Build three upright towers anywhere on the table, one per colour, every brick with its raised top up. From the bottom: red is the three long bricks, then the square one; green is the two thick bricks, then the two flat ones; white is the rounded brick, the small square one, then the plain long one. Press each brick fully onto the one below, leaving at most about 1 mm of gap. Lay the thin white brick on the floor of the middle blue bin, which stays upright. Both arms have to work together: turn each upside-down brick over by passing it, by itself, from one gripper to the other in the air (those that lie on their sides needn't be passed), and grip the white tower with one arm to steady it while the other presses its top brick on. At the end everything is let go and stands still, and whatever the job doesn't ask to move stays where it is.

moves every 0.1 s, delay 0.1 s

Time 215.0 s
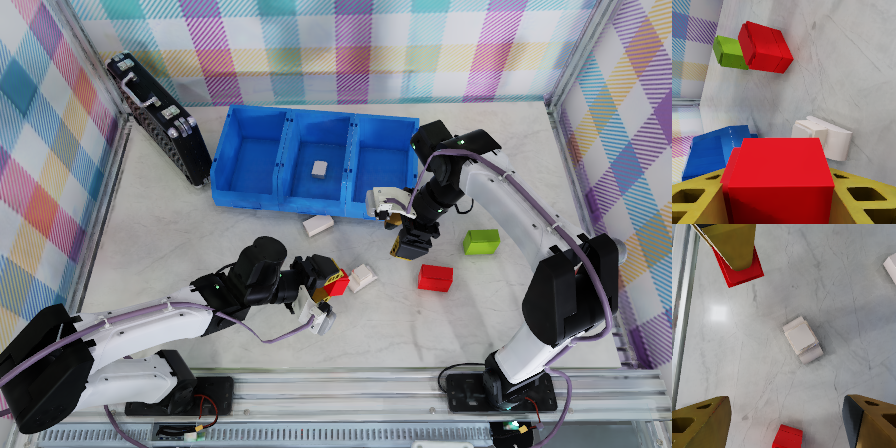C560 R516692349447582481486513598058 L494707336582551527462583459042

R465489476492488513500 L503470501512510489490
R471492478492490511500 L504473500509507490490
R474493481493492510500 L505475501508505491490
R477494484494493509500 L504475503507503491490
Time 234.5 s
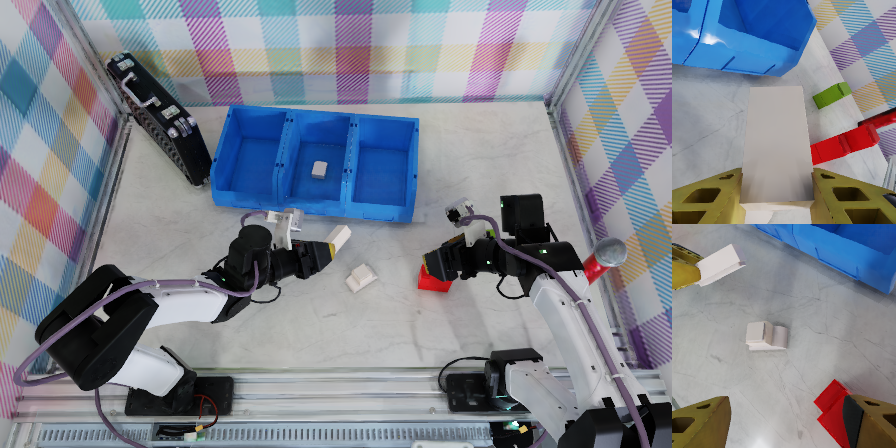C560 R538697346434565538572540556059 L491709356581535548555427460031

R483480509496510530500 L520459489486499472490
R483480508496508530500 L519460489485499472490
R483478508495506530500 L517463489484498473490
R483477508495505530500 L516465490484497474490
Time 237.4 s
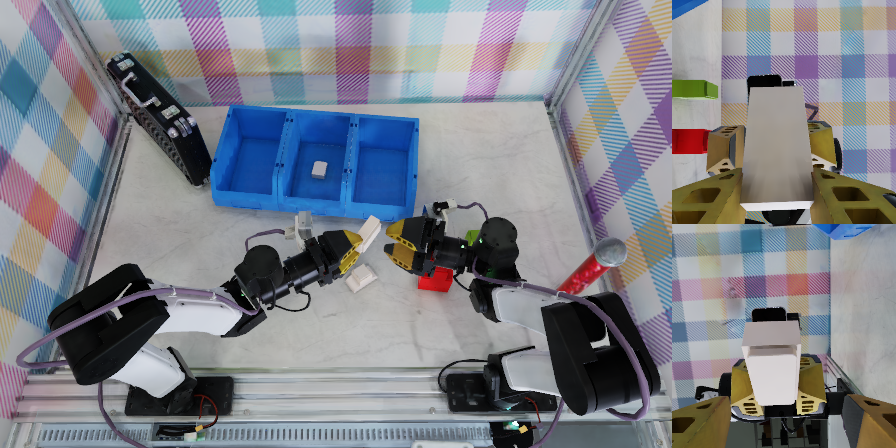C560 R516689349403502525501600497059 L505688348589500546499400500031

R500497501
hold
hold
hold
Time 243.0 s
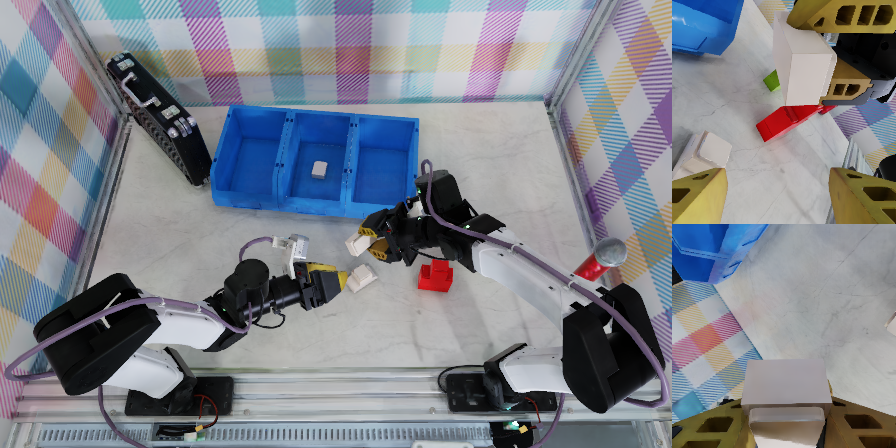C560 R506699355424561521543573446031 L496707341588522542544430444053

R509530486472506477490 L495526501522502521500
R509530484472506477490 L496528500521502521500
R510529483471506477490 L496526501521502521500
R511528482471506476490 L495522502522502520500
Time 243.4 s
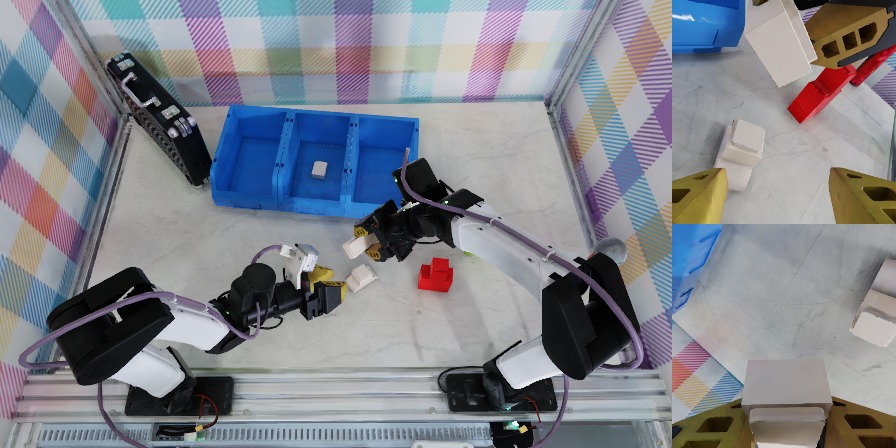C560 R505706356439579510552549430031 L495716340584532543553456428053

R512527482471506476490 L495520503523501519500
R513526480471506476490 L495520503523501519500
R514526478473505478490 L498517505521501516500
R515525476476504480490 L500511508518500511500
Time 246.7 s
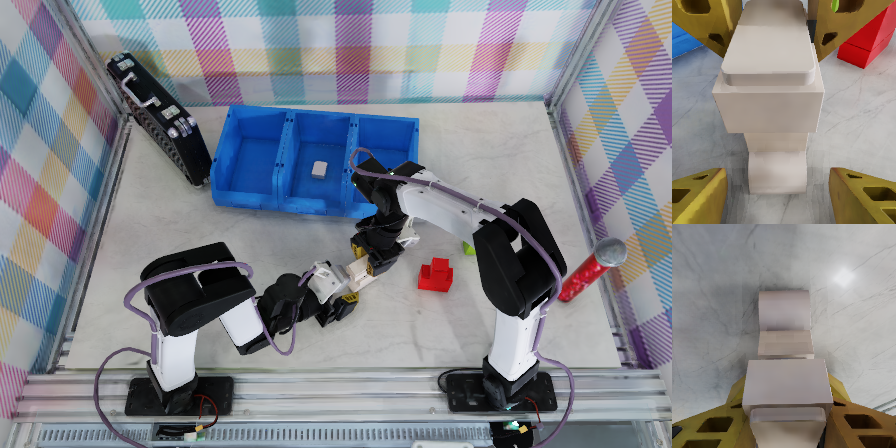C560 R507721351471594479556499417031 L501732346576539552556500417053

L504505503
L505506504
L506506504
L503506503
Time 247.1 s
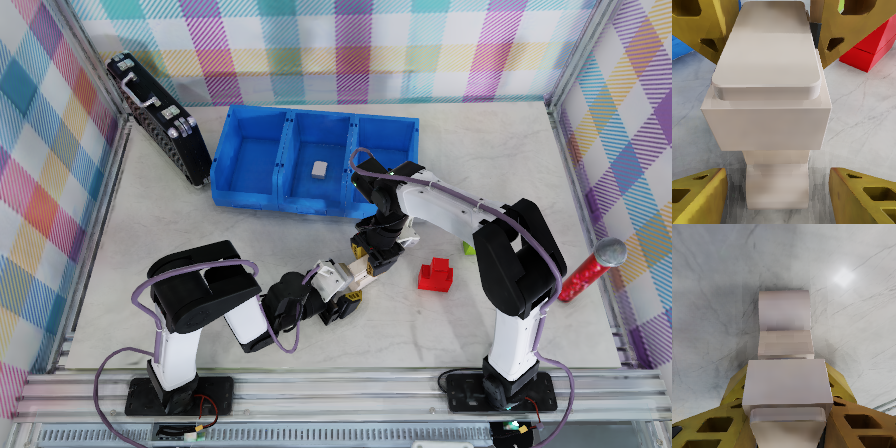C560 R507721351471594479556499417031 L503732347576539552556500417053

L501506501
L499504500
L499504500
L499503500
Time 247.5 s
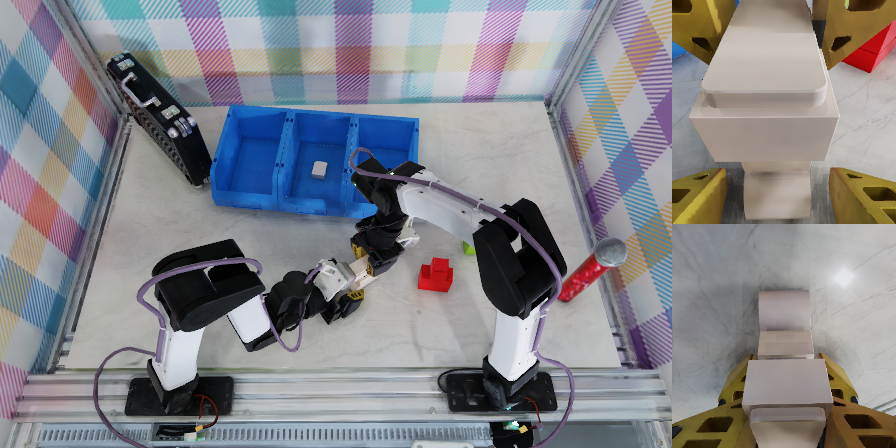C560 R507721351471594479556499417031 L503733347576539552556500417053

L499503500
L499503500
L499502500
hold
hold
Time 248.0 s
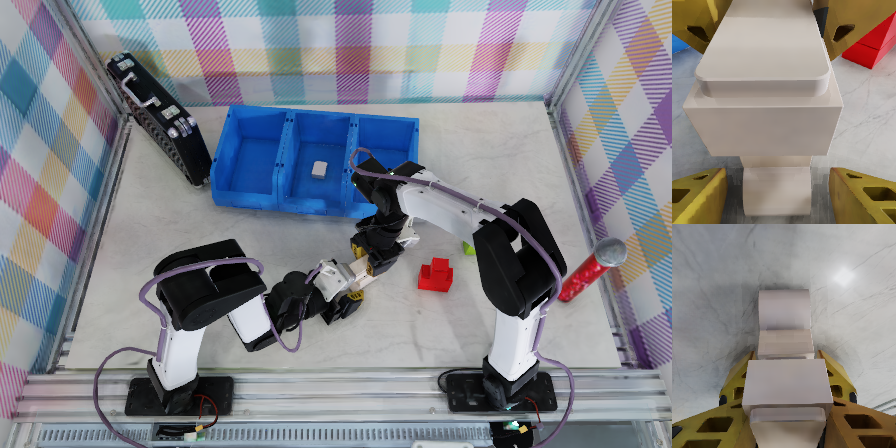C560 R507721351471593479556499417031 L503734347576539552556500417053

hold
L500500500500500499460
L500500500500500499460
L500500499500500500465
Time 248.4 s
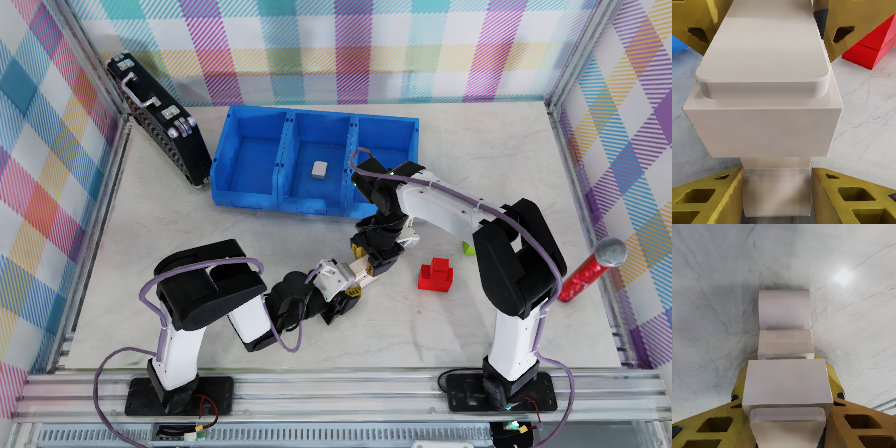C560 R507721351471593479556499417031 L503734347576539552556500417033

L500500499499500500470
L500500499499500500470
L499500500499500500470
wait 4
R499503500
R499506500501499499490
R499509499
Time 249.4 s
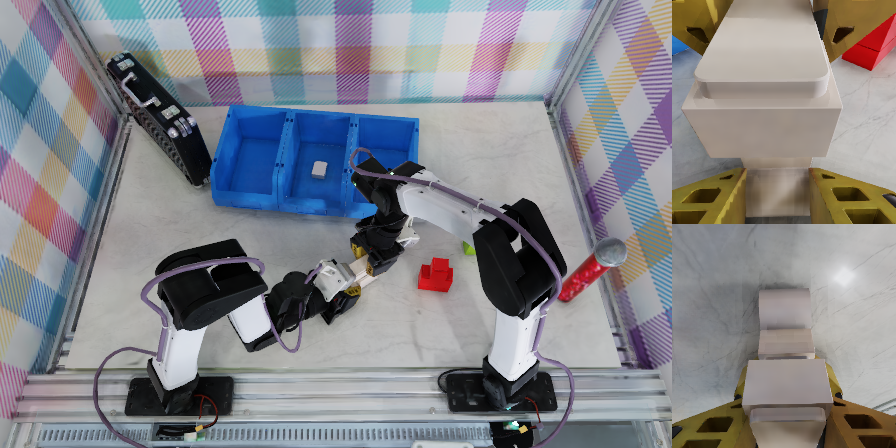C560 R507721351471593480556499417031 L503734347576539552556500417031

R499510499
R500510498
R502509496
R502507495
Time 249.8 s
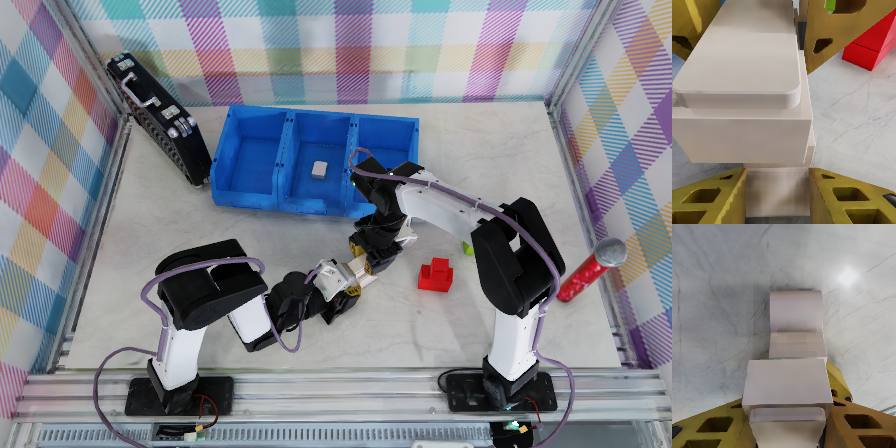C560 R506721352470593481556501417031 L503734347576539552556499417031

R503507495
R503507494
R503507494
R503507495
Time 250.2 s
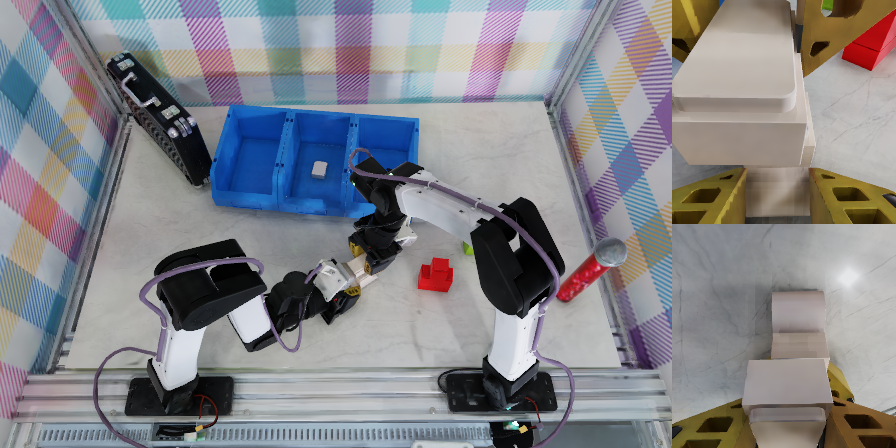C560 R506722352470593481556501417031 L503734347576539552557499417031

R503505497
R502503499
R502502500
R502502500
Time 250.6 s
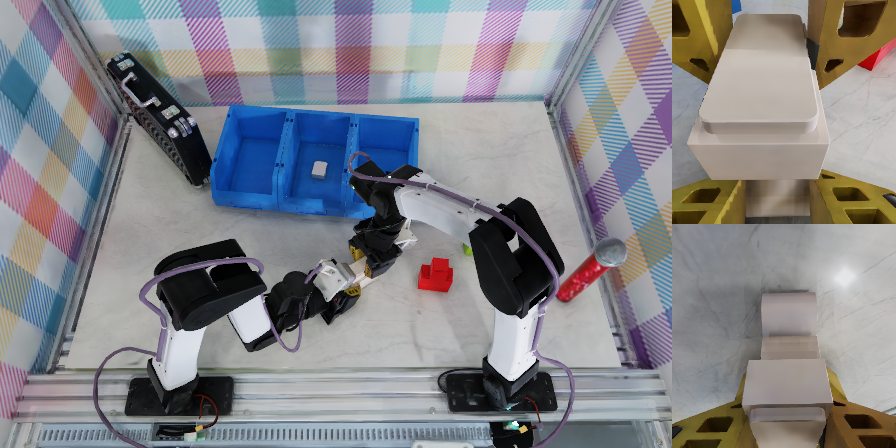C560 R506723351471594480556499417031 L503734347576539552557499417031

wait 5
R501503499499500499490
R501506499498500499490
R504511498498500497490
R506513498498500496490
R509517497498500494490
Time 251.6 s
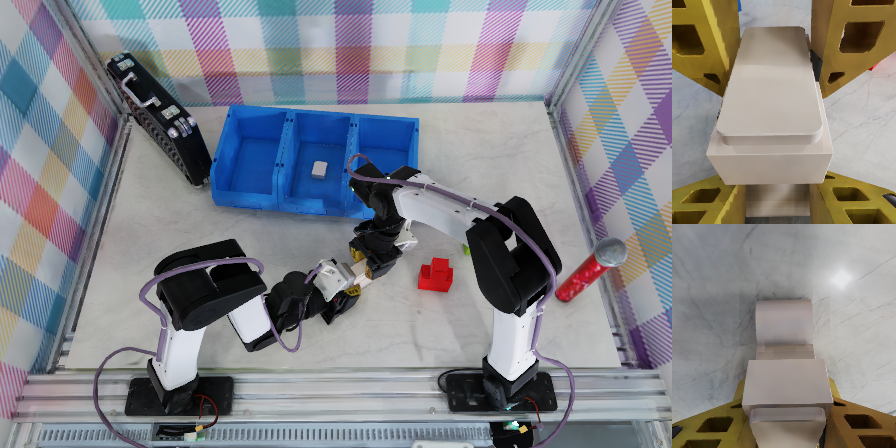C560 R507724350472594479556498417031 L503734347576539552557499417031

R512520496497500492490
R515523495497500490490
R518527494497500488490
R521532493496500487490
R525536492496500485490
R525536492496500485490
R524535493496500485490
R516524496498500490490
R509513498499500494490
R504505500500500498490
R499498501501500501490
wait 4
R500499501501500501530 L500500500500500500526
R500499501501500501530 L500500500500500500526
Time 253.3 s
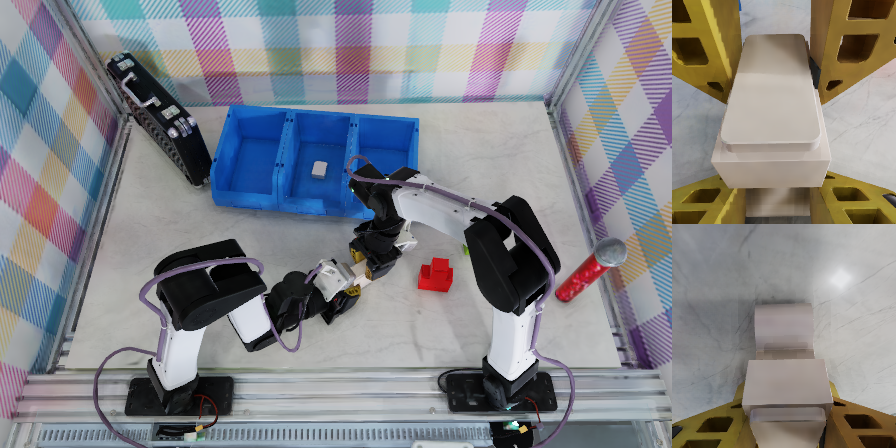C560 R507725350472594478556497417034 L503734347576539552556499417033

R500499501501500501526 L500500500500500500523
R499498501
R499497501
R500497500
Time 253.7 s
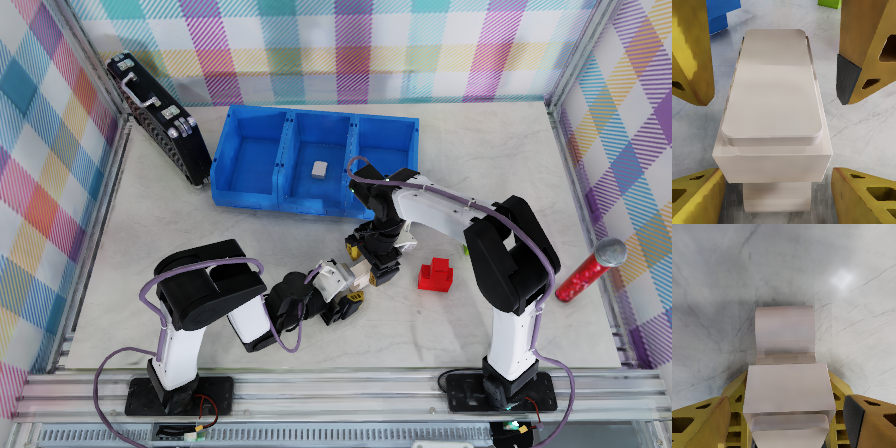C560 R507726350472594479556498417059 L503734347576540552556499417056

R500497500
R502493501 L496497497
R503488502 L491495494
R506478504 L482488488
R508469505 L477481485
R510456507 L477477485
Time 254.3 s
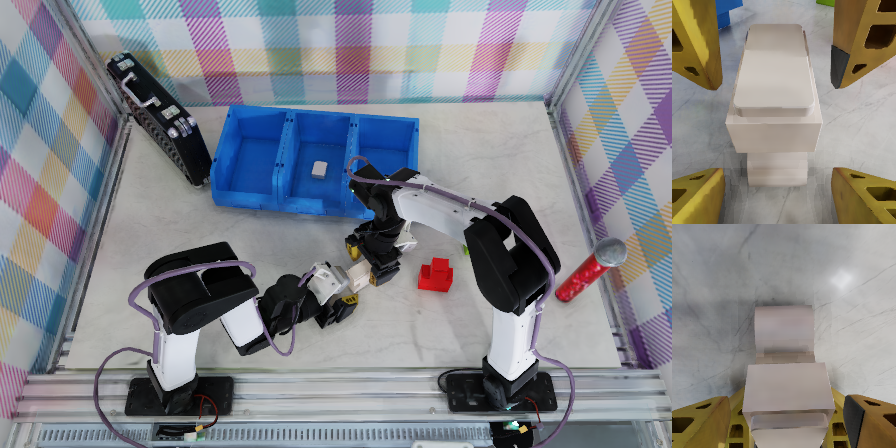C560 R507725350472594478556498418059 L499732344576540552556499417056

R512447508 L479478486
R512453504 L486490490
R511464498 L492502494498500503500
R510476494497499498500 L496512497497500505500
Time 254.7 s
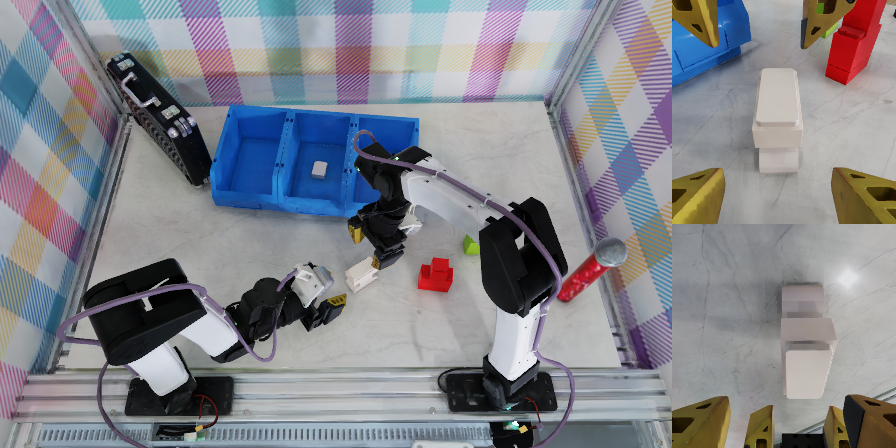C560 R508714355470594481556501417059 L494722341578535553556499417056

R509479494497499498500 L496512498497500504500
R507479497 L497509498498500503500
R507479499 L498507499
R507481499 L498506499
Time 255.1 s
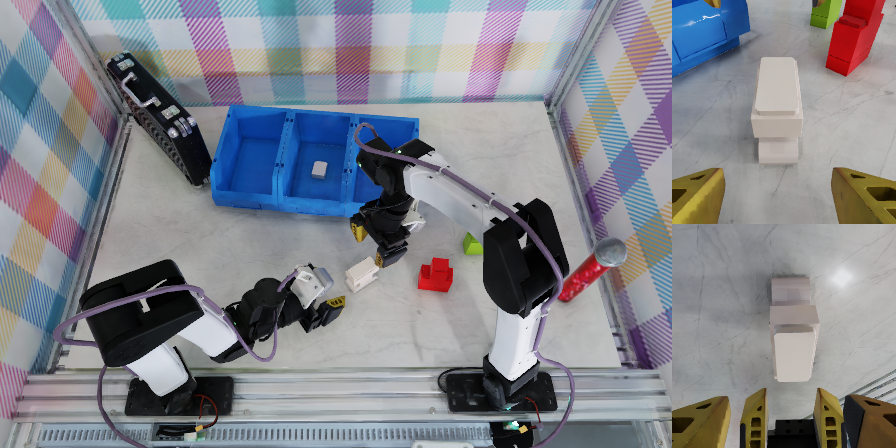C560 R509710354472594479557499418059 L493724340577538552556499417056

R506483499 L499505499
R506486499 L499505499
R505487499 L499504499
R505488499 L499503500
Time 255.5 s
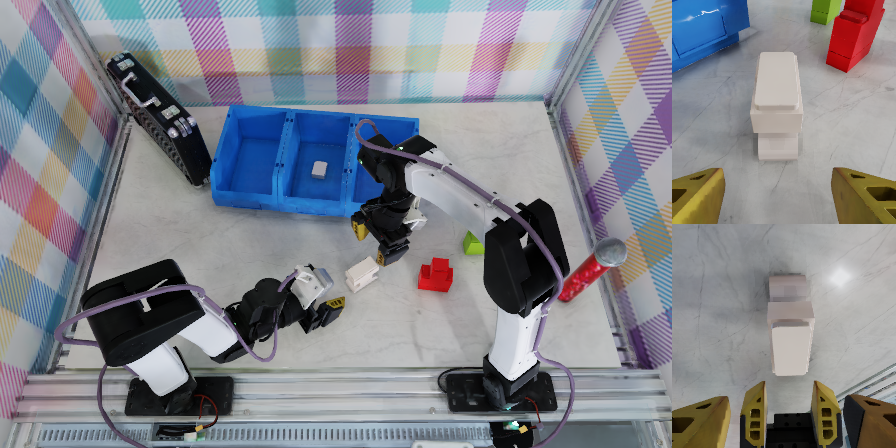C560 R510709354472594478557498418059 L493725340576539552556499417056

R504488500
R504488500
R503489500
R503493499
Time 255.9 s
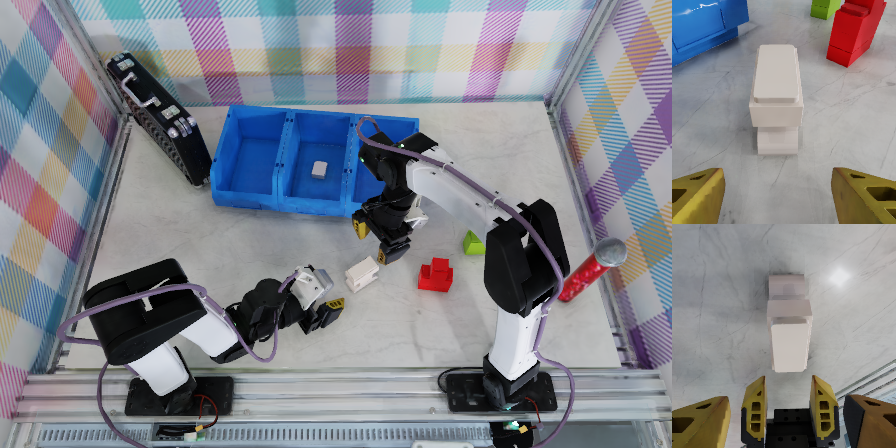C560 R510707354472594478557498418059 L493726340576540551556499417056

R502495499
R501497499
hold
hold
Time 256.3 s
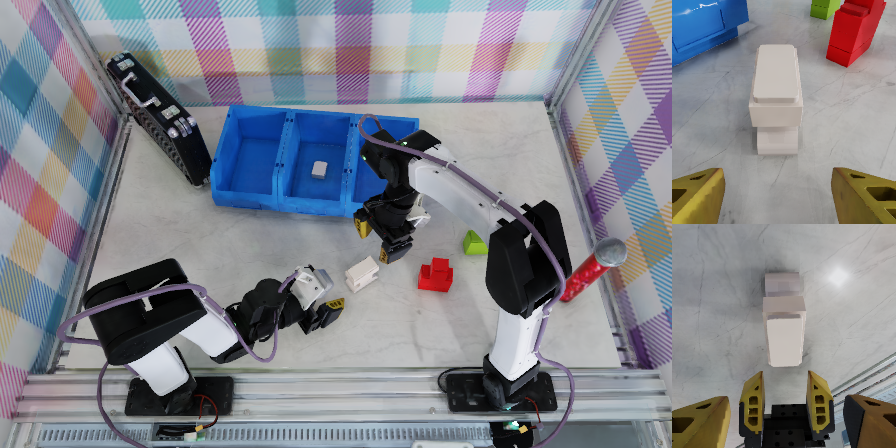C560 R511706353472594478557497418059 L493726340576540551556499417056

hold
hold
hold
hold
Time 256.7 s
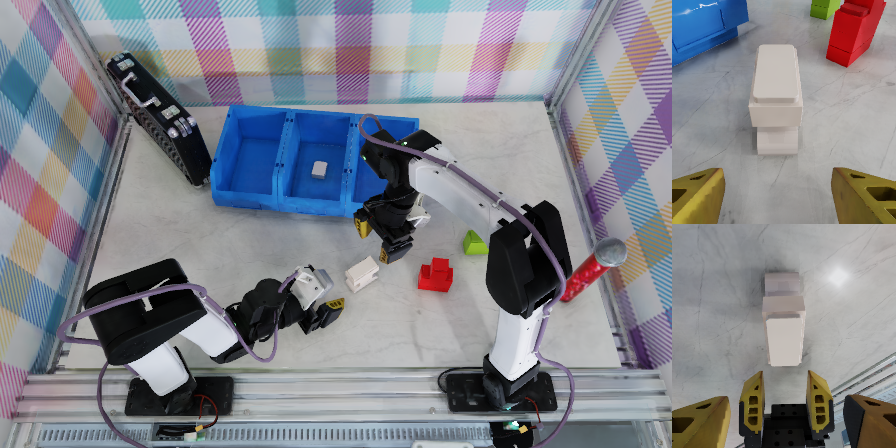C560 R511706353472594478557497418059 L493726340576540551556499417056

hold
hold
hold
hold
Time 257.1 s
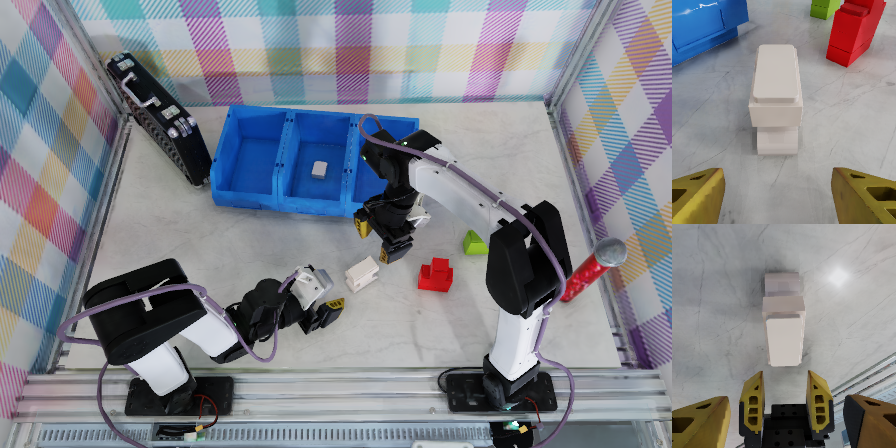C560 R511706353472594478557497418059 L493726340576540551556499417056

hold
hold
hold
hold
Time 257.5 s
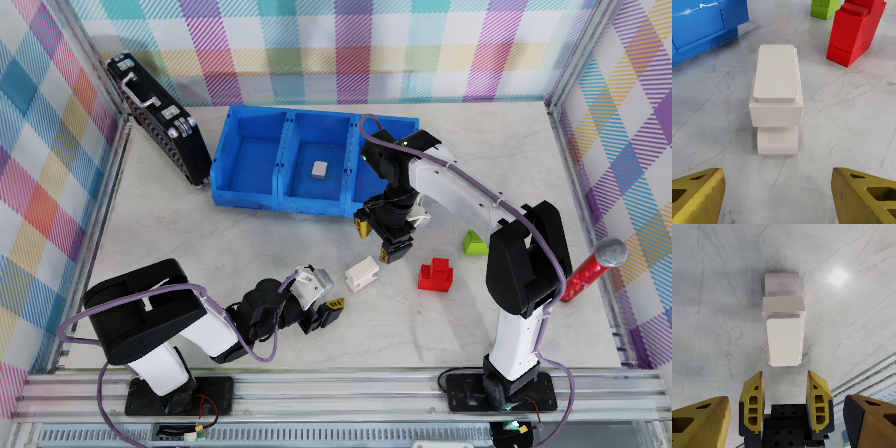C560 R511706353472594478557497418059 L493726340576540551556499417056

done
